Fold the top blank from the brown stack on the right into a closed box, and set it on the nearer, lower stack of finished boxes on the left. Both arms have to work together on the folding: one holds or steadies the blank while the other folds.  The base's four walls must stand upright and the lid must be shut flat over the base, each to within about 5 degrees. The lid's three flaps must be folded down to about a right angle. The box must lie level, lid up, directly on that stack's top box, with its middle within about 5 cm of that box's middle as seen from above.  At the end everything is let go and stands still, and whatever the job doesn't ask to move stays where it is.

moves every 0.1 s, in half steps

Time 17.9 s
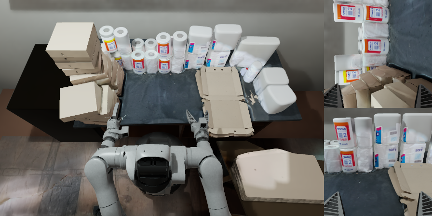C562 R553769387502537593600499498119e553733222 L425767385503536593499593464119e437733222

R510516513497496484460
R517534525495492467460
R523542534494490461460
R519540535494490461460
R519540535494490461460
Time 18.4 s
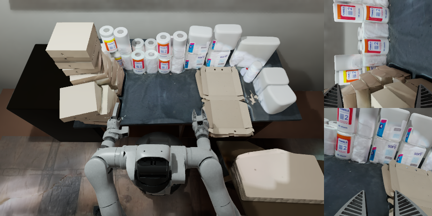C562 R557778393507540591596471506036e564740229 L425767385503536593499593464119e437733222

R519540535494490461471
R521540534494490461487
R522540536494490461495
R522540536493490459500
R525538537493490459500
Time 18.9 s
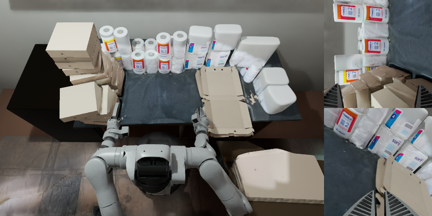C562 R562788399513542590582444515014e577746241 L425767385503536593499593464119e437733222

R525536537495490459500
R525536539495490459500
R527534538496490460500
R530530539496492460500
R527532537495492459500
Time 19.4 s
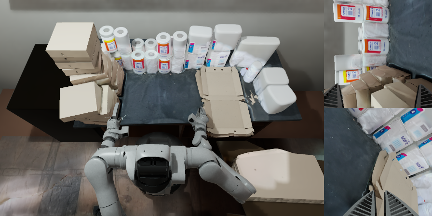C562 R567801407520542588554420526014e589750258 L425767385503536593499593464119e437733222

R527526538495490459500
R527522537497494462500
R526524535498498464500
R527522537502516484500
R527520538508532503500
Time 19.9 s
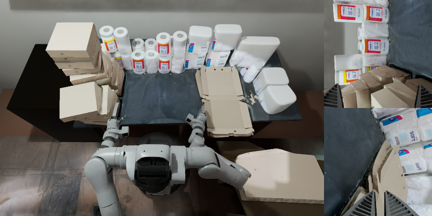C562 R573810414532539586534410528014e588756272 L425767385503536593499593464119e437733222

R515524530509540511500
R509528522509540511500
R503514516506524508500
R498516512503520507500
R504518509505524507500
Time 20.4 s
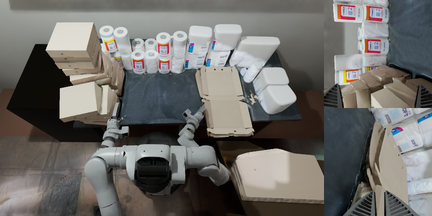C562 R576815418549538578545412515014e568769278 L425767385503536593499593464119e437733222

R502518510506524508500e403526518
R501510506502514506500e434514509
R493514505501510506500
R499510507502512506500
R501508508504514505500
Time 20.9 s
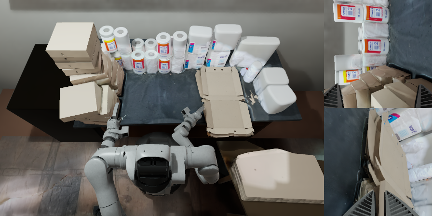C562 R576819419559539571551414505014e551773282 L425767385503536593499593464119e437733222

R499508507503512503500
R499508507503512503500
R499506509504512505500
R499502507502508504500
R496500506e473498503
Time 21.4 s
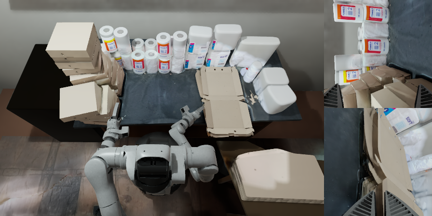C562 R577821420564539566553415499014e542773285 L425767385503536593499593464119e437733222

Re482498499
R496506500
R499506498
R499506498
hold
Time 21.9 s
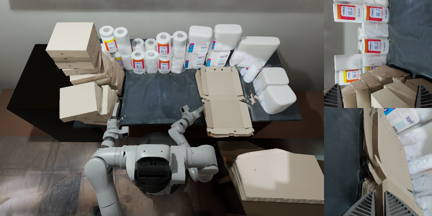C562 R576821420564539566553416499014e540773285 L425767385503536593499593464119e437733222

hold
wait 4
R507498506
R515496511
R519500518
R519504524
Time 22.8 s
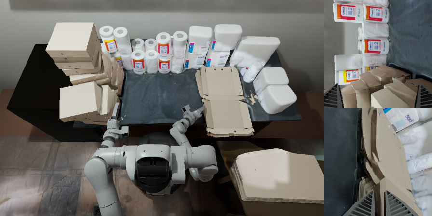C562 R579821421564539566553415499014e541773286 L425767385503536593499593464119e437733222

R510504518
R509500516e487500506
R510502518e485500506
R503506512
R504502509
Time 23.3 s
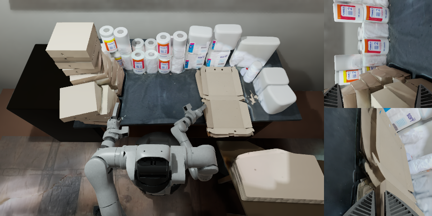C562 R582823424564540566553415499014e540773288 L425767385503536593499593464119e437733222

R507498512
R508500514
R505500511
R499498509e487498501
R499496507e487498499
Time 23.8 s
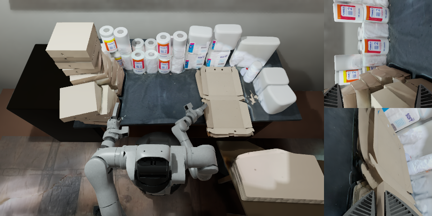C562 R584823426564539566553415499014e539773289 L425767385503536593499593464119e437733222

R496494502501500502486
R502488499501500502486
R504490498
R506494498
R504498498
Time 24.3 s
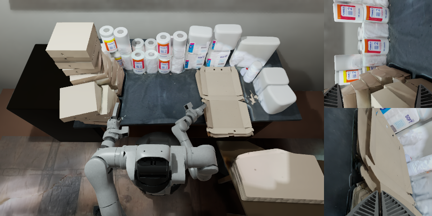C562 R583822427564539566554416498002e539773289 L425767385503536593499593464119e437733222

R504498498
R504498498
R504498498
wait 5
R494470492
R488442483500498500498
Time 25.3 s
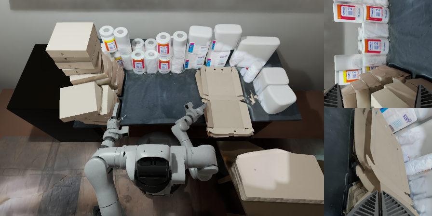C562 R584819426564539566554416498002e540773289 L425767385503536593499593464119e437733222

R484432478499496503498 Le456492493
R494460485 Le441490490
R479476476500492504498e506498467
R457480460497486508498e502494445
R440484452494484511498 Le453490496
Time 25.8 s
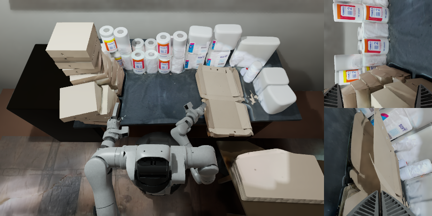C562 R579807420559541569556417502002e544773282 L425767385503536593499593464119e431732221

R443492448494484511498 L504512514494496492460e445520515
R442500446496482511498 L508528525487494486460
R441504445495482509498 L507526536487494484460
R461506465496488506498e491486449 L503512527493496490485
R462504466496488506498e483484446 L504512529493494488493
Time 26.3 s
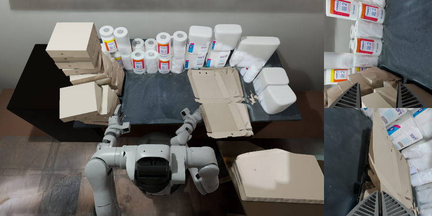C562 R567805408546548575561422512002e548769266 L426773390503544590510589456059e426743229

R443506457494484511498 L506528530487492484500e478560555
R434504448494480511498 L506526539486490482500e475568569
R460502467496488506498e487476445 L503514527493494490500
R457506466496488506498e475472441 L501512528493494490500
R443510457496484511498 L503528527487494486500
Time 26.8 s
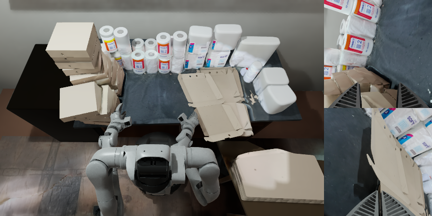C562 R555805398533553578565427522002e546764253 L428779397505553585523582447059e425756242

R434506448494480511498 L505528537486492482500
R457504466496486506498e487468449 L503514527491494489500e480534554
R454506468495486509498e479466450 L501514528493494488500e473530555
R443510457494484511498 L502528530487492486500
R433508450492482512498 L507532536484492483500
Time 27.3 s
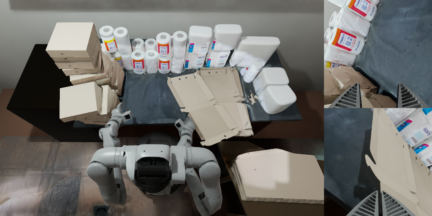C562 R543805389519558579567433533002e546756241 L430786403508562578536571440059e425765257

R455506467494488507498 L500514526492494491500
R452508468491490510498 L498514525492492491500e472516551
R440510461488486514498e495480478 L501530528486492487500e467520566
R435510454485486515498e492478477 L501532537485492485500
R457506471491490510498 L498516525492494491500
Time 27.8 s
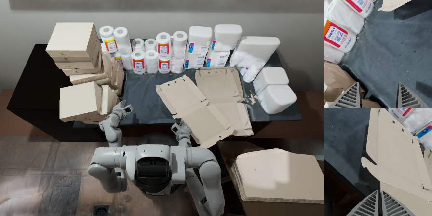C562 R531807379506566575568443546002e547751235 L432792410512568572546560435059e422771274

R456508473491492510498 L498516525491492489500
R443510463488488512498 L501528528487492486500e380488571
R432512457483486516498 L497534534486490487500
R459506474491492510498e483492490 L485522522489492494500
R458506479491492510498e478490490 L492520521490494491500e429476559
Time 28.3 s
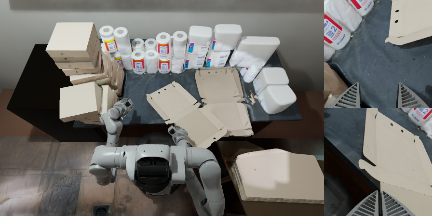C562 R519809371493573568569455556002e547750234 L434797417518573566556548432059e407769288

R444512465488488512498 L494530527486492488500e434474565
R431512460485484515498 L490536533484490487500
R456506478491490510498 L486520523489492494500
R456508480491490510498e487500501 L491522524487492490500e467480549
R441514469487488514498e484504503 L497534528483490486500e470478556
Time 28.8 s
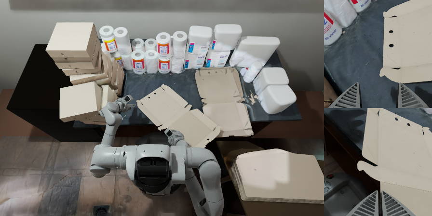C562 R507812363479579558567468567002e545750234 L437804423524578558564532430059e399766301

R436516467486486517498 L488534533484488487500
R443522474485490515498 L491536534483488486500
R451524482487494510498 L494538533482488484500e484478555
R457522486489496509498 L492532532485488485500e476474551
R475512493492496506498 L477520518489492496500
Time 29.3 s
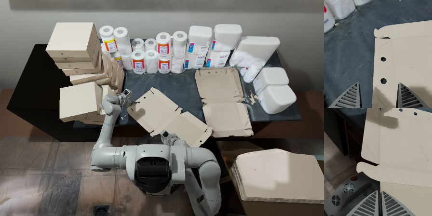C562 R496817357468582547565483574002e542753237 L439811431532580550572514432059e397762314

R481512495493498505498e481508510 L480518513490494498500
R481514497493498505498e478506509 L485522511489492494500
R475514493493496505498 L488522512491492493500e477478523
R479510496495496504498 L484518509491494495500e469474520
R484508498497498503498 L472518506492494501500
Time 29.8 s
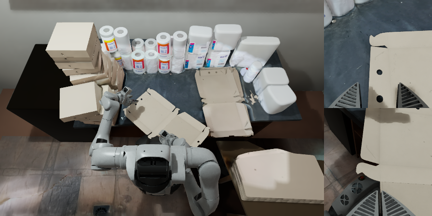C562 R492820356464584542564489576002e539755240 L440814435537580546574505432059e395759319

R484508498497498503498 L476518504494492501500
R486508497497498503498 L481518502493494499500
R486506497495498504498 L481516502493494499500e475478513
R486506497 L480514504494494501500e471476514
R489506500 L470516500493494503500
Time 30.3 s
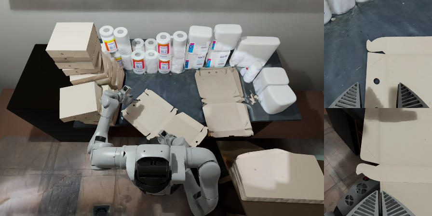C562 R490821355462584539564493576002e538756241 L441816437539580545575501434059e393756322

R493504499 L472514497494494502500
R493502499 L476512495495496504500
R493500499 L477512492495496504500
R493500499 L477512492497496503500
R492500497 L476512491497496503500
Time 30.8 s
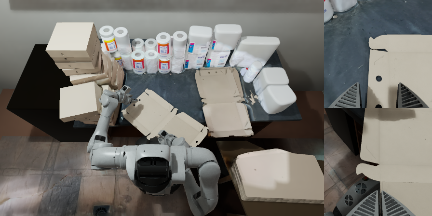C562 R490821355463584540564493576002e538756241 L439816437538581544575500434059e392756323

R492500497 L484508494
R493500499 L490504498
R496500500 L495502498
hold
hold
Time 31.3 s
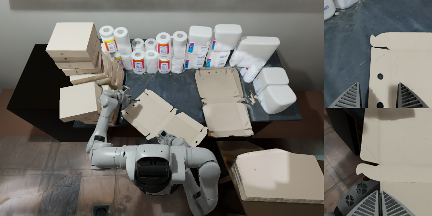C562 R489822355462584539564493576002e538756241 L438817437537582544576501435059e392755322

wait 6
L511524515
L520548531
L523542529
L522542530
L522552532e521500524
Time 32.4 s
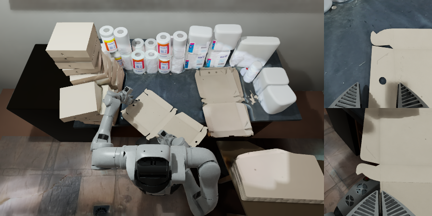C562 R489821355462584539564493577002e538756241 L441828442536582544576501436059e397757325

L519534520e510496519
L507526510
L502534506
L517526493
L524508481
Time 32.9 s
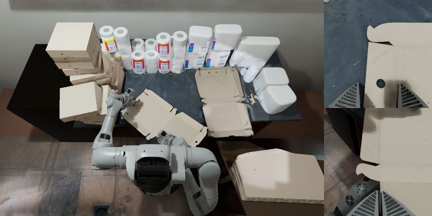C562 R489821355462584539564493577002e538756241 L444835443537582544576501435059e399758326

L524482481
L519466483
L524460479
L528464475
L536474467
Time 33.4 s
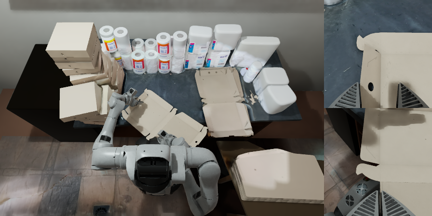C562 R489821355462584539564493577002e538756241 L450827438537582545576501435059e399759324

Re507506506 L541480463
Re507506506 L512500488
L482514514
L472514525
L483506520
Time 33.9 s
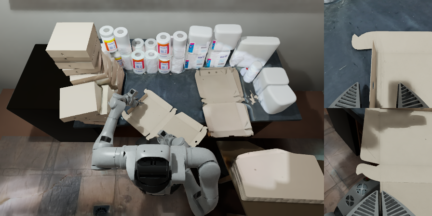C562 R489822355462584539564493577002e538756242 L450828437537582544576500435059e399760324

L492500512500502500460
L498496505500502500460
L500494504502502499460e507504501
L503496503502502499484e508506499
hold
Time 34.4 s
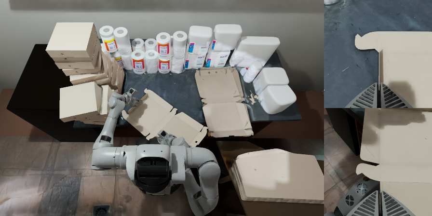C562 R489822355462584539564493577002e539756242 L449828438537582544576500435002e400759324

hold
hold
hold
R504510498500500504498
R506516499501500508498
R509520496502500506498
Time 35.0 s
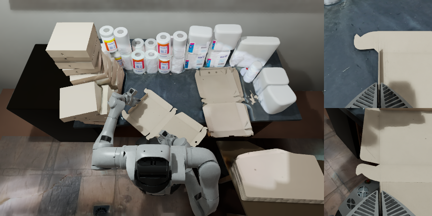C562 R490823355459582540564495576002e539755240 L449828439537582544576501435002e400760324

R507514495
R506514493501500502498
R507514495502500504498
R507516495
R507516495501500502498
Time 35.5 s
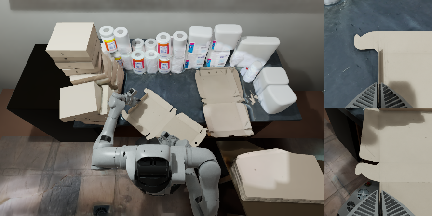C562 R490825355456580541565496576002e539753237 L449828439537582544576501435002e400760324

R507516495502500504498
R507514495
R505510496
R503506497
R503506497
R503506497
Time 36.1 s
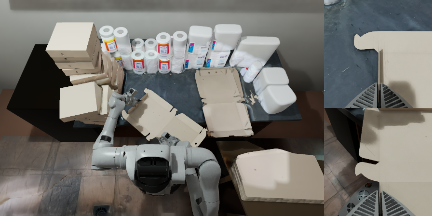C562 R491826355455579542565496576002e539751236 L449828439537582544576501434002e400760324

R503504497
R503504497
R504502498
hold
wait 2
R500502500500502500518
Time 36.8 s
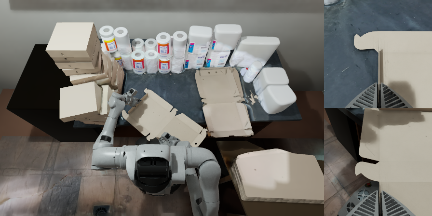C562 R491827355455579542565496576003e539751236 L449828438537582544575501434002e400760324

R500502500500502500518
R500500500500500500515
hold
hold
hold
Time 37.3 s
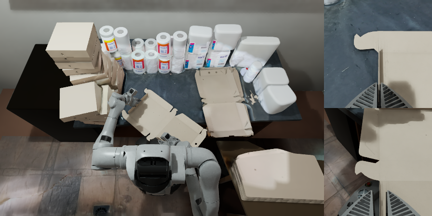C562 R491827354455579542565496576019e538751236 L449828438537582544575501434002e400760324

hold
R475500517502500504540
R450500535502500506540
R443500544503500507524
R444502548502502506505
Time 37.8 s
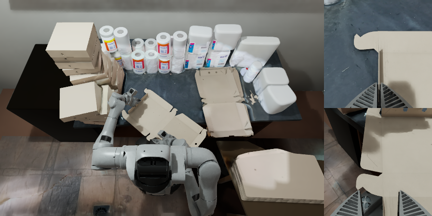C562 R482827360452577542564498576058e535755241 L449828438537582544576501434002e400760324

R439502546502502506500
R443502544
R468502527e497520529 Le501500502
R492500512e520516517 Le501500502
R477504517
